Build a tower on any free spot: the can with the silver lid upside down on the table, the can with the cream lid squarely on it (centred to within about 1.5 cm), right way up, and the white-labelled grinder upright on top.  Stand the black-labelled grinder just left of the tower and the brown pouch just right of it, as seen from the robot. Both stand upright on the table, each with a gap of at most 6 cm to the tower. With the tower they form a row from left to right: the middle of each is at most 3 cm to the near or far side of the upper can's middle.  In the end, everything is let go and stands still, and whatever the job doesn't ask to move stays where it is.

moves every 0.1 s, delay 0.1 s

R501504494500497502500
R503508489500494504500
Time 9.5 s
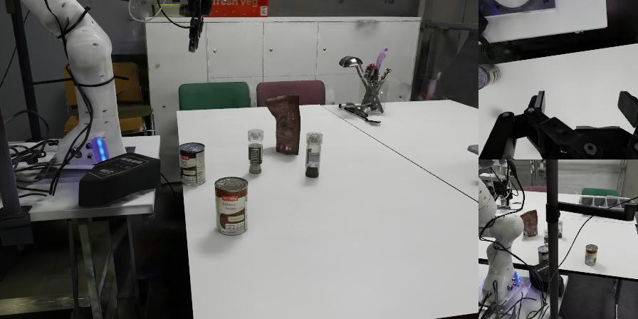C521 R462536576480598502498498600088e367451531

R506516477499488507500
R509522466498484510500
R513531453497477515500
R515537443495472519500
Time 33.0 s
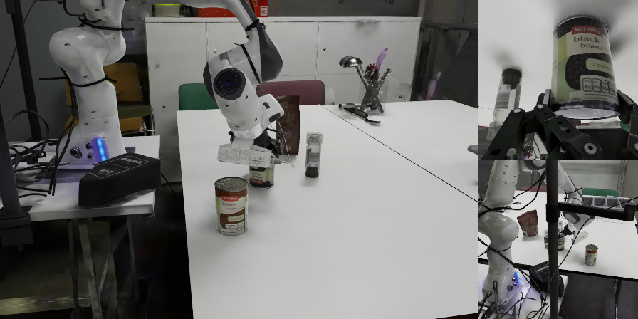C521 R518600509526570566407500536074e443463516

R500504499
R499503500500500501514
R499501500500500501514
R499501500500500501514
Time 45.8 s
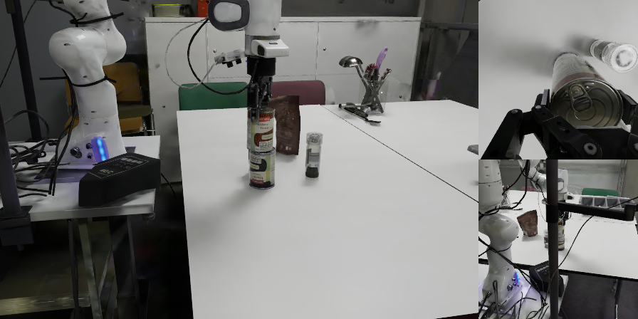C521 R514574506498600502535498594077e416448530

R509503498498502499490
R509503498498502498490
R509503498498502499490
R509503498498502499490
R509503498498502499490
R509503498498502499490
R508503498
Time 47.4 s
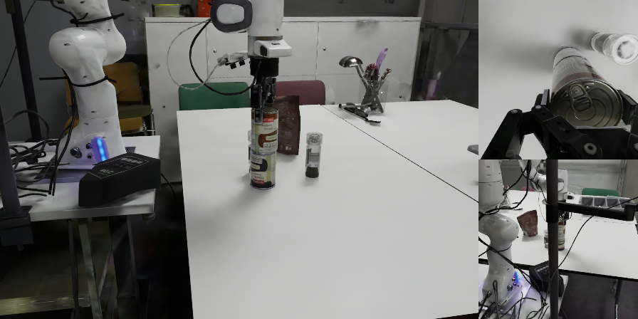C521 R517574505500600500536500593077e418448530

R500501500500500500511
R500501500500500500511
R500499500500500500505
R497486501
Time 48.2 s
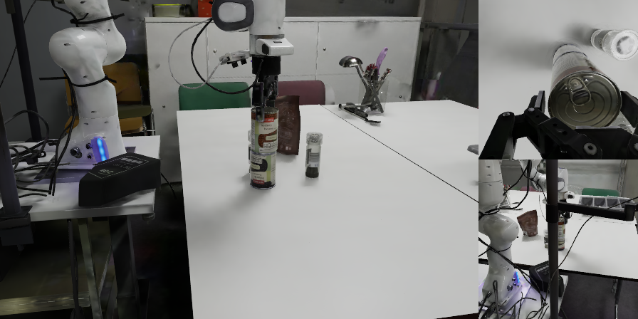C521 R519569505501600500537500593088e416448531

R499454535500506501500
R509458557500511502500
R517461572501514502500
R522465582501517502500
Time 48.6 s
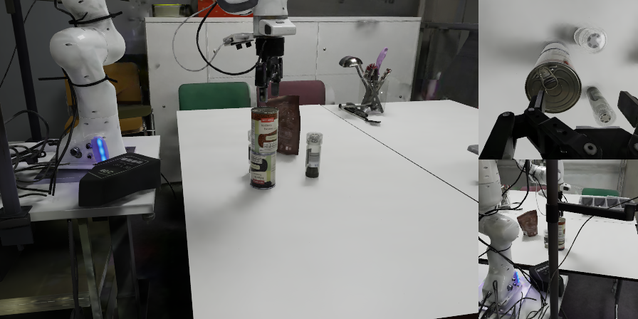C521 R523560518502600500545499590088e414447533

R524468585501518502500
R525473585501519503500
R526477584501519503500
R527484583500519504500
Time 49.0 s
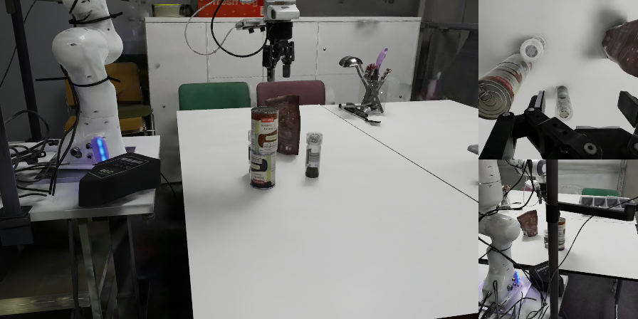C521 R532552546503600500560498580088e418448537

R528490583500519504500
R525503573500517504500
R523514563500515504500
R515523540500511504500
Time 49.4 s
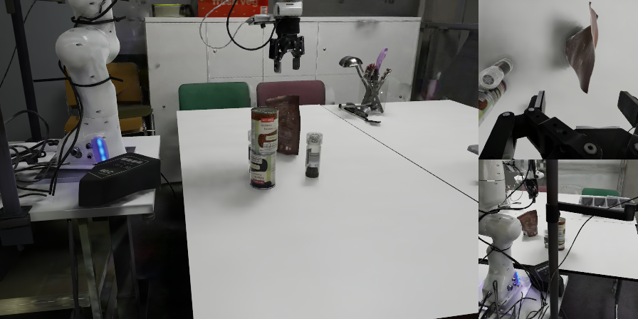C521 R540553570503600500574498568088e427452540

R510526523500507503500
R505516508500504502500
R503504502
R501495500
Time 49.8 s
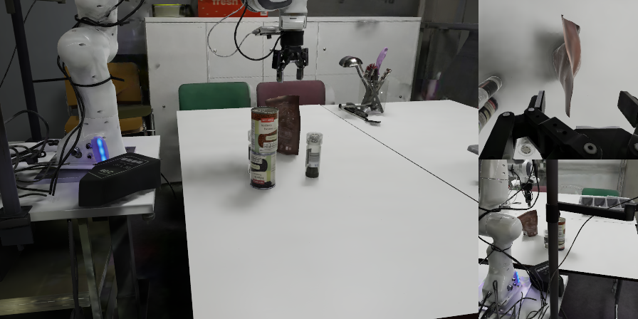C521 R543562576499600500578500563088e435456541

R500490500
R499490499
R498491499
R497492499
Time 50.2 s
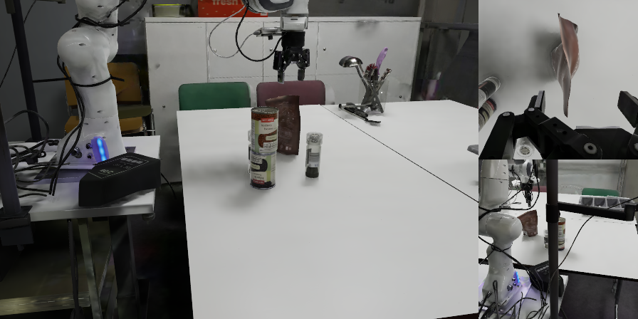C521 R544561576500600501578500563088e436456541

R496493499
R495494498
R494496498
R494498498
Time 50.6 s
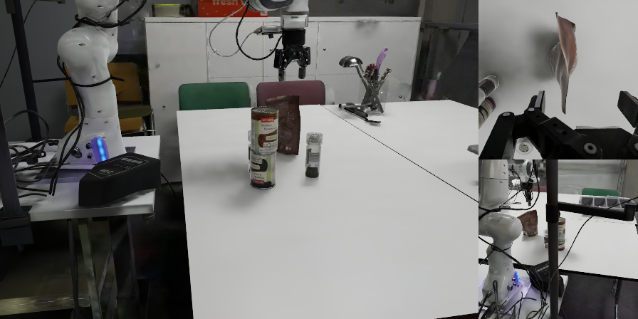C521 R544559576501600500578499563088e435456541

R495500499
R496501499
R497501500
R497501500
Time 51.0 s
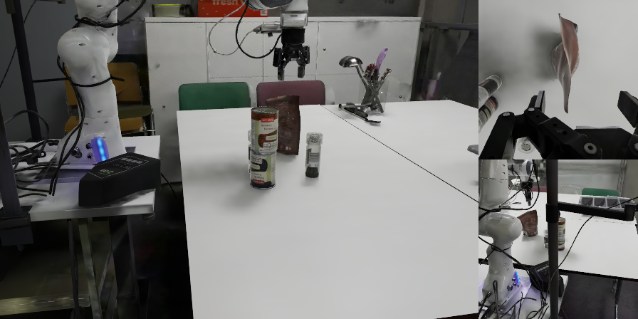C521 R543559576500600500578500563088e435456541

R498501500
hold
hold
hold
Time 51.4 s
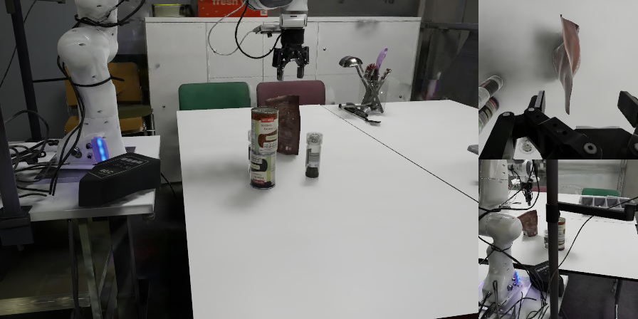C521 R543559576500600500578500563088e435456541

hold
hold
R503509501500499500482
R506518501500499500482
R506529501501498500486
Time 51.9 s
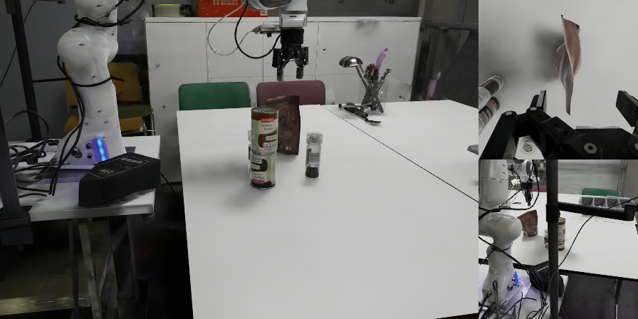C521 R542561576499600500578501563072e435456541

R508538501
R509544501
R510547500
R510545500500498498500
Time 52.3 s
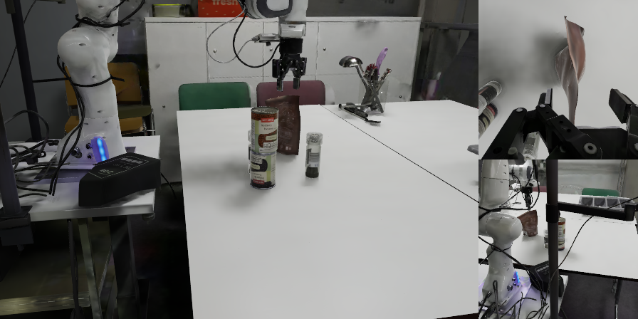C521 R541571576498600501578501563071e438458541

R511543500499498498500
R508536500499498498500
R505530499500498498500
R505520499
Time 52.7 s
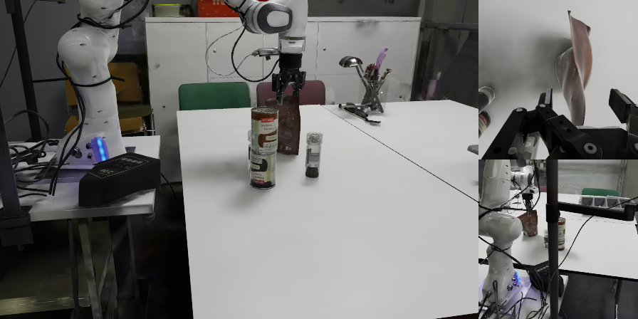C521 R541580576497600501577502563071e441460542

R506513499500499497500
R508507499499499497500
R509506500499499497500
R508505500
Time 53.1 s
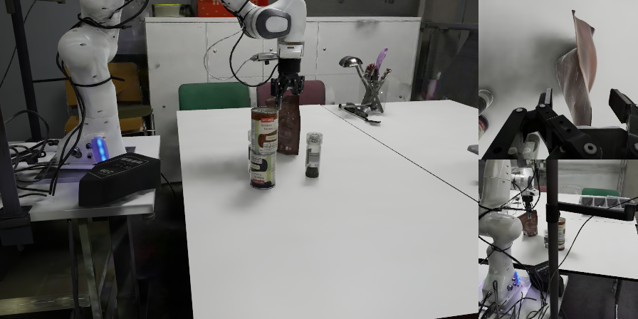C521 R541582576498600501577501564071e442460542

R508505500
R507505500
R505505500
R503504500
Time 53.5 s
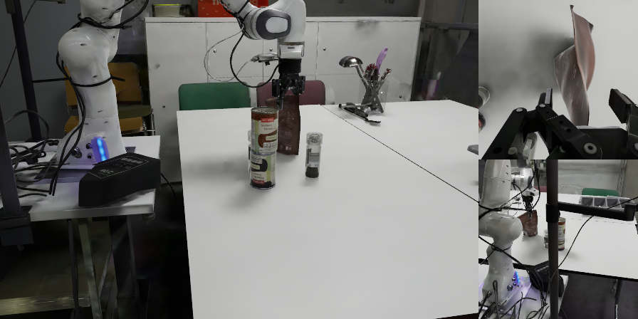C521 R542583575500600500576500565071e443461542

R502502501
R502500501
R502499501
R502498501
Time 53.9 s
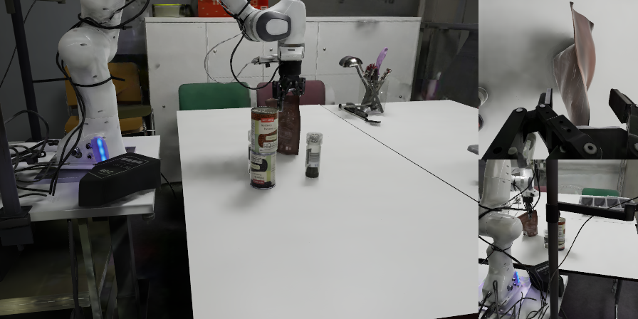C521 R542584576500600500576500565071e443461542

R502498500
R502499500
hold
hold
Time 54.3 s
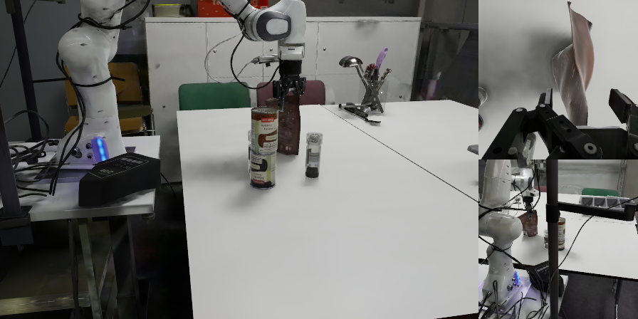C521 R543583576500600500577500564071e443461542

hold
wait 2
R499500500500500501460
R499500500500500501460
R499499500500500501460
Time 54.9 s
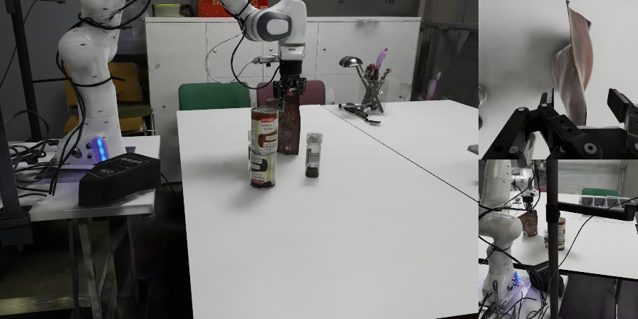C521 R543583576500600500577500564053e443461542

R499499500500500501460
R498499500500500501460
R498499500500500501462
R498500500500500501472
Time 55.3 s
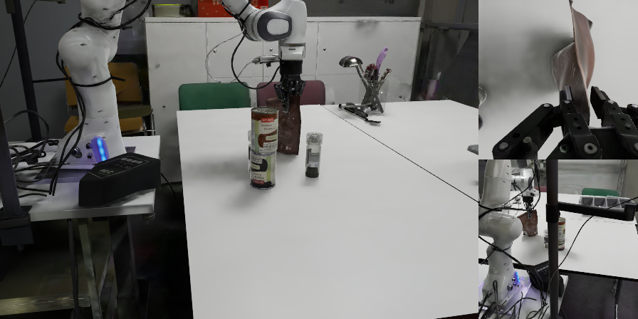C521 R543583576500600500577500564016e444461542

R498500500500500500481
R498500500500500500486
R498500500500500500488
R498500500500500500488
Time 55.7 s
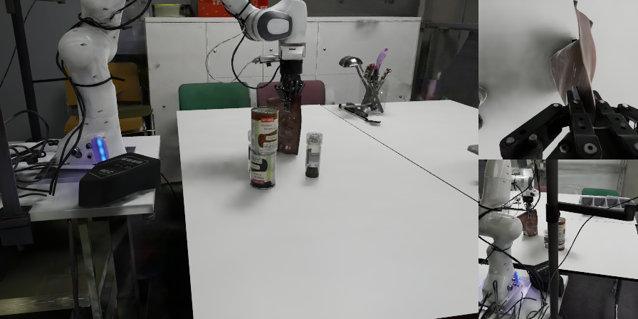C521 R543583576500600500577500564012e443461542

R498500500500500500488
R498500500
R498500500
R498500500
R498500500
R498492499
R498483499
R496465489500498500490
R496448480501497500490
R494431462501494499490
R492421448502491499490
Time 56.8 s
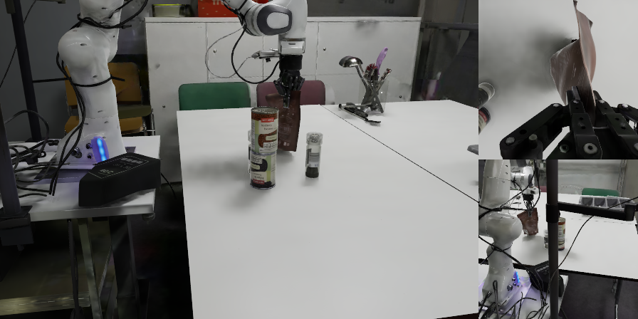C521 R542575572498600499576502565012e439458541

R489419436502489499490
R486422431502488499490
R484427429502487498490
R482431430502486498490
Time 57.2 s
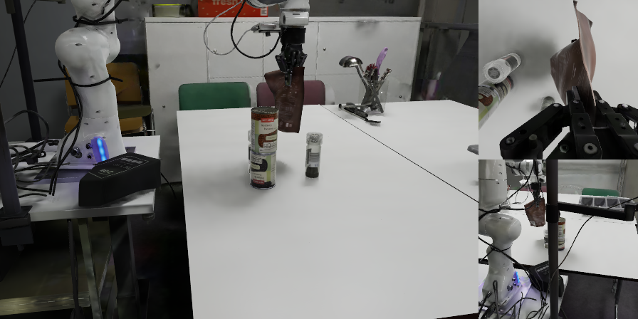C521 R539550549498600499569502572012e426451537

R482433431502486498490
R482434432502486498490
R484433432502486498490
R487432433502486498490
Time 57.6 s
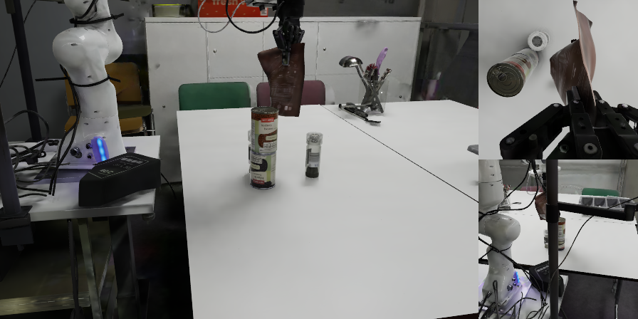C521 R534535529498600498562502578012e417448535

R489432432502486498490
R491432432503485498490
R492436430503485498490
R493439428503485498490
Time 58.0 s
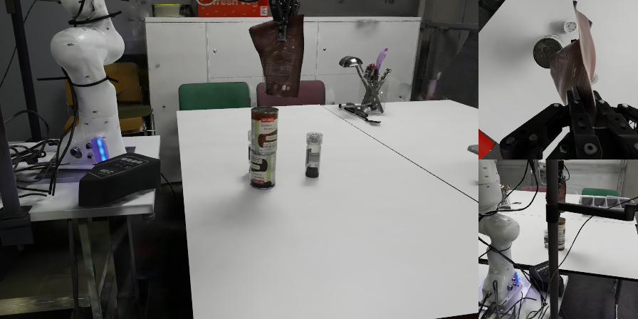C521 R528514505498600499551502586012e412447532

R494458431502486498490
R496474435502486498490
R500506446502488499490
R504530455502489499490
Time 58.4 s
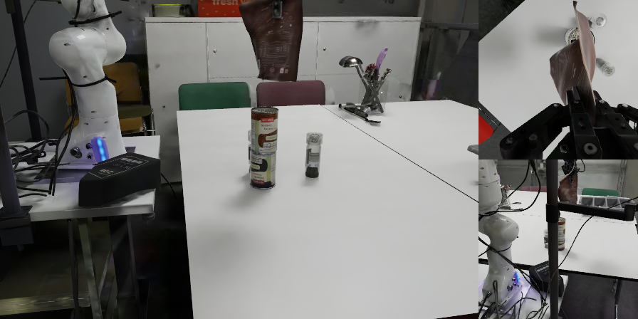C521 R523507488499600499543501590012e412447529

R507558468501491499490
R510577478501493497490
R509589487500495496490
R507593493500496496490
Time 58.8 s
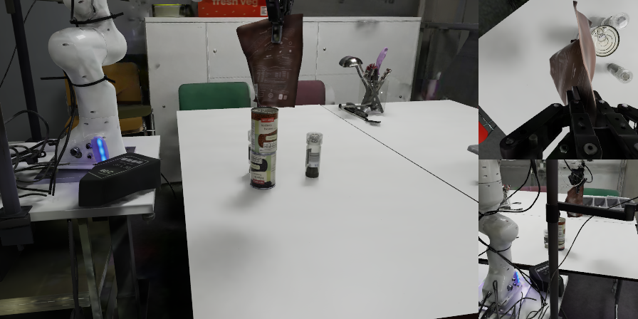C521 R523531480496600500539501592012e417448527

R505592496500496496490
R505591497500497495490
R505587497500497495490
R506583497500497495490
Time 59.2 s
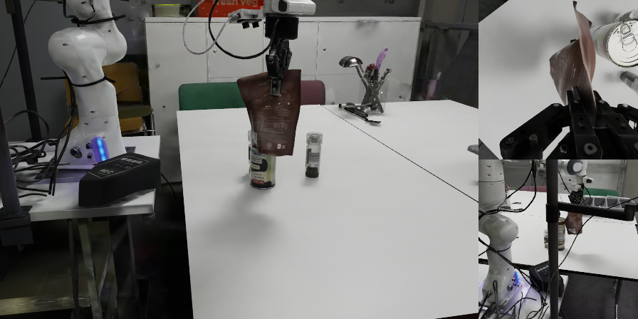C521 R523557480496600500538502592012e422450525

R507568497500497495490
R508555496500497495490
R509537496500497495490
R510525496500497495490
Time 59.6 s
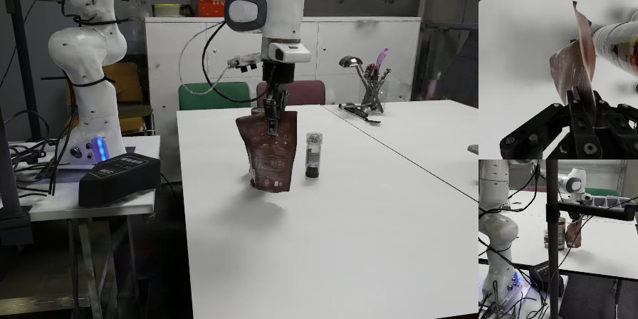C521 R522578480495600500538501593012e430454522

R510514496500497495490
R510508496500498495490
R509505497500498495490
R509503497500498495490
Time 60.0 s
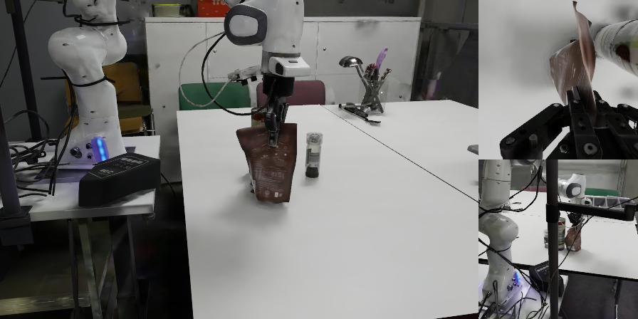C521 R522582480496600501538501593012e432455521

R508502497500497495490
R508502497500497495490
R508502497500497495490
R508503497500498495490
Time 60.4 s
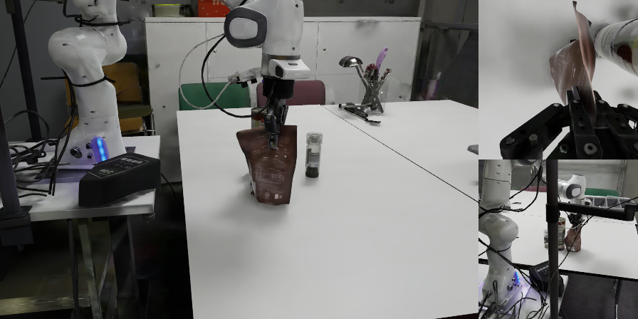C521 R522583480496600501538501593011e432455521

R508502496500498495490
R508501496500498495490
R508501496500497496490
R508501496500497496490
R508500496500497496490
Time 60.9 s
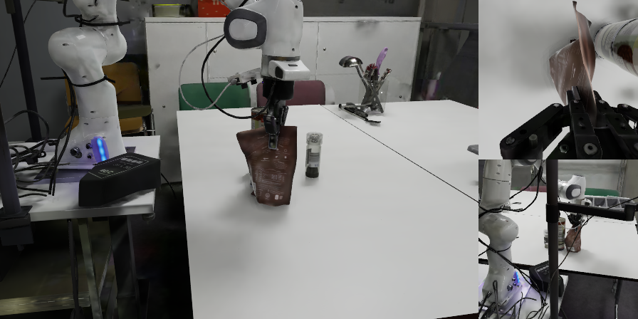C521 R523583480496600501537501593011e433455521

R507500496500498496490
R504500497
R501500497
hold
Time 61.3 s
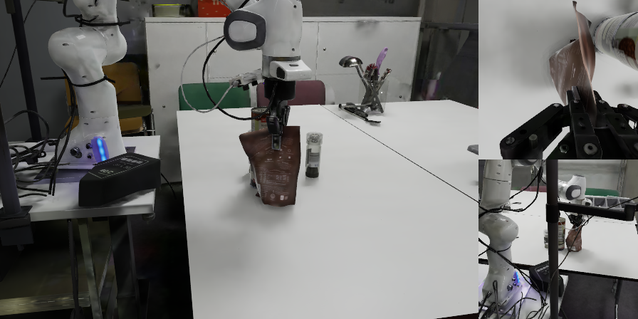C521 R525583479500600501536499593011e433456521

hold
hold
hold
hold
R500500501500500500540
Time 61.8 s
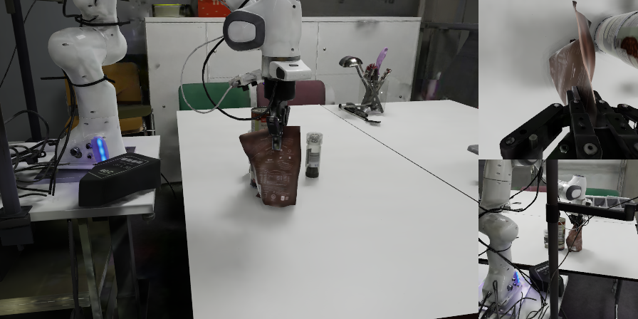C521 R525583479500600501536499593011e433456521

R500500501500500500540
R500500501500500500540
R500499501500500501539
R498488502500500500530
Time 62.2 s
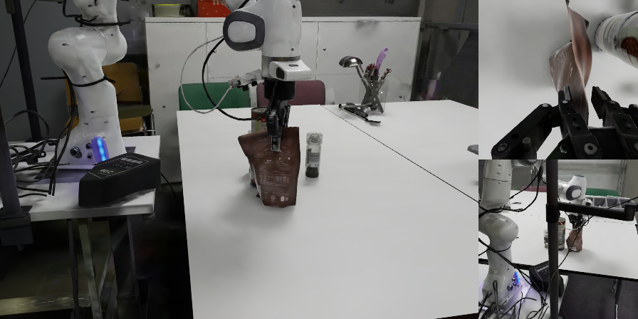C521 R525583479500600501536499593045e432455521

R495477503500500500521
R495455503500500501512
R494436503
R497428507500500502526
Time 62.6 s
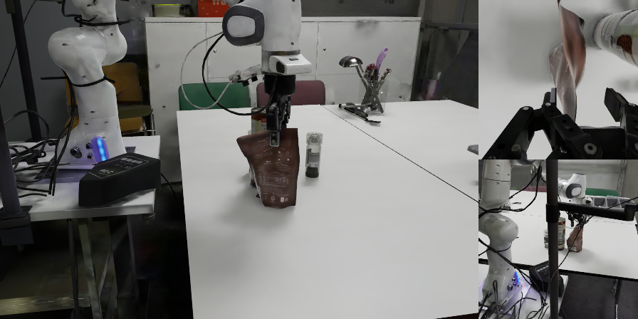C521 R525574479502600501535499593063e428453523

R501428509499499502526
R513448522499496502524
R523467534499494503514
R536494551499492504505
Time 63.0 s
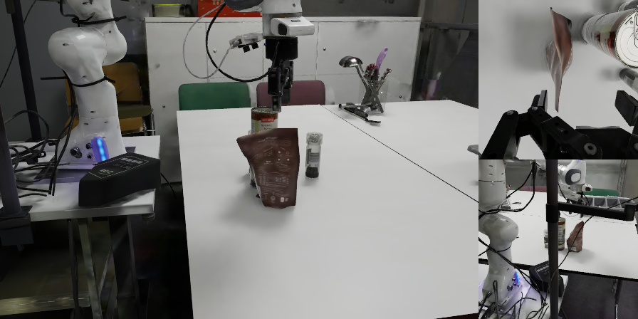C521 R528558484504600501532498595088e424451525

R545513562499490504500
R551530567498490505500
R555540566498490504500
R554543558498491503500
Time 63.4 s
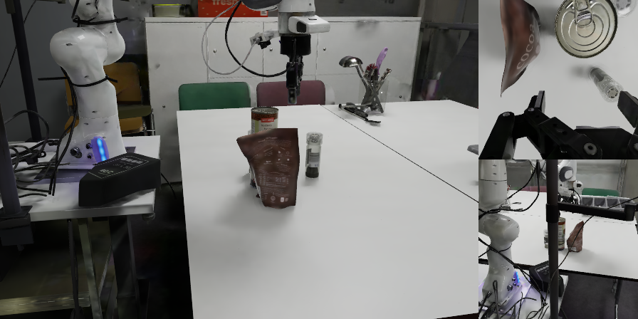C521 R540563505502600502519497598088e430453528

R553543551498492502500
R543537536497495502500
R535531524497497501500
R525519511
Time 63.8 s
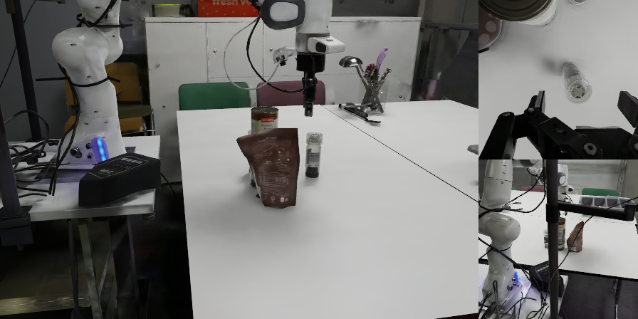C521 R551575519500600503509497600088e441460529

R517510503
R512502499497502500500
R510499499497502500500
R508499499498502500500
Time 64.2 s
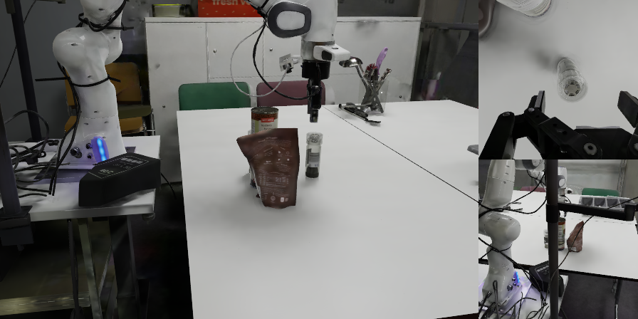C521 R553578520500600502508498600088e445462529

R507500499498502501500
R506501500498502501500
R504501501
R501501502
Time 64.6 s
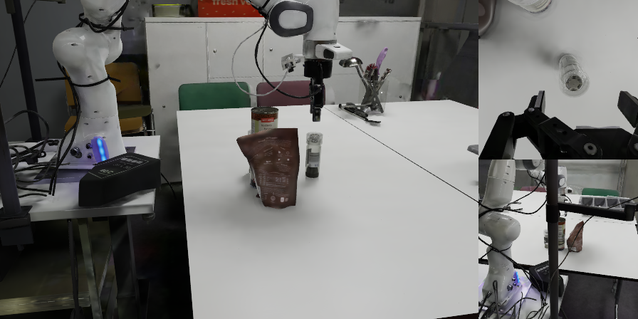C521 R556578520501600500510500599088e446463529

hold
R497499500
R497498499
R498499499
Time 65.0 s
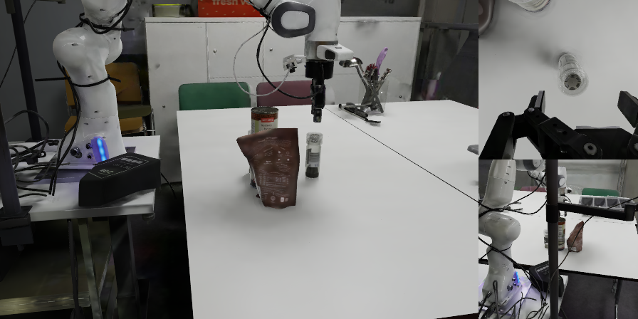C521 R555578520500600500510500599088e447463529

R498499499
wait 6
R502509498
R505518497
R506529497
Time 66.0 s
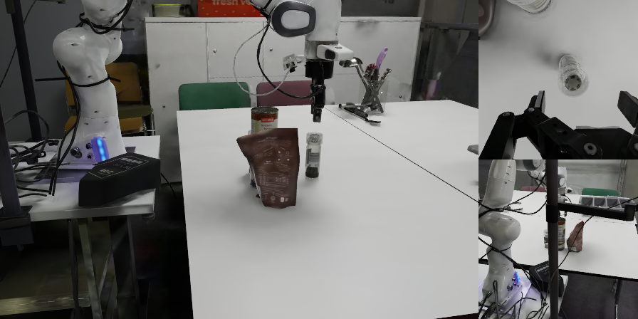C521 R555580520499600500511500599088e448465529

R507538497
R509542497
R509543497
R506536498
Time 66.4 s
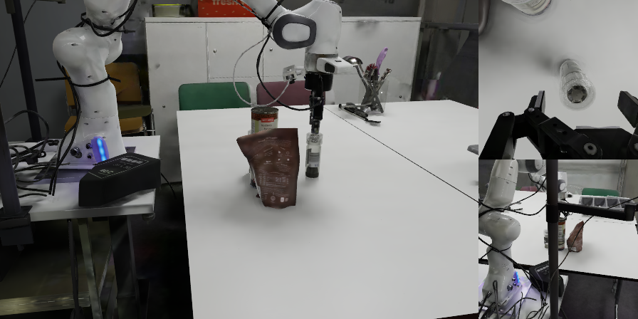C521 R555590520497600501511500599088e451468528

R503529498500500497500
R502518498500500497500
R502510498499500497500
R502505499499500497500
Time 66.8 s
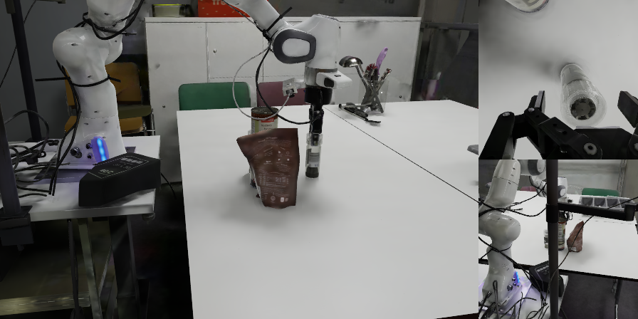C521 R555596520497600501511499599088e454470528

R502503499499499497500
R502503499499499497500
R502503499499500497500
R501503500
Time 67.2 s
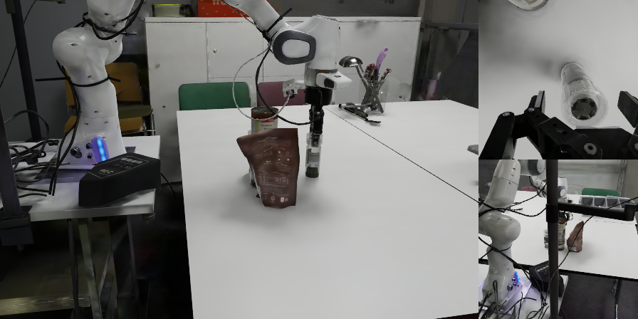C521 R555596519499600501511500599088e454470528

R500502500
hold
hold
hold
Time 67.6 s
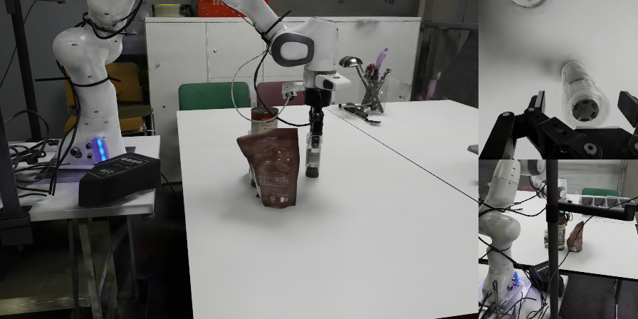C521 R555597519500600500511500599088e454470528

hold
hold
hold
R499499500500500500460
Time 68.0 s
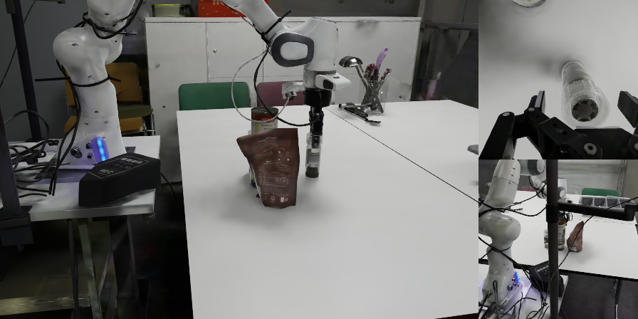C521 R555597519500600500511500599086e454470528

R499499500500500500460
R499499500501500500460
R499499500501500500460
R499499500501500500460
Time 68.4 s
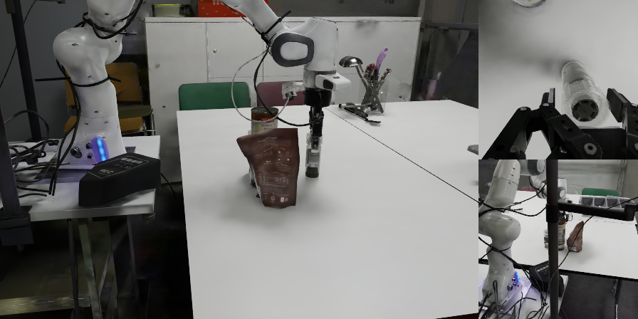C521 R555597519500600500511500599055e454470528

R499499500501500500460
R499499500501500500460
R499499500501500500460
R499499500501500500460
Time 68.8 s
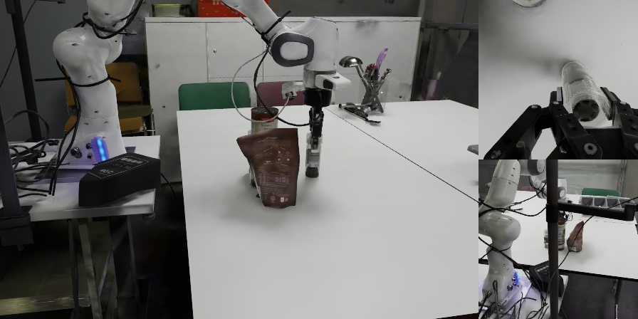C521 R555597519500600500511500599048e454470528

hold
hold
R501499502
R501499503
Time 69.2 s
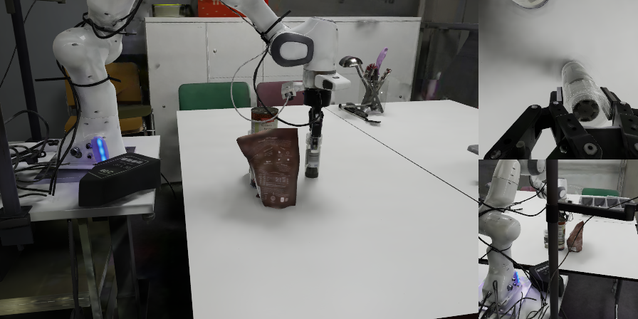C521 R555597519499600500511500599048e454470528

R501490503
R501482502
R500463502
R498447501
